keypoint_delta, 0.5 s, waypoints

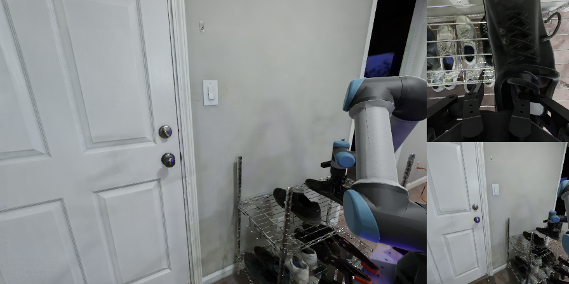R 721 577 941, 5 100 2, 95 -5 32, 41. Camera 524, -1 26 97, 100 3 0

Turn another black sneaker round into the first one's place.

R500521500537497515460502488
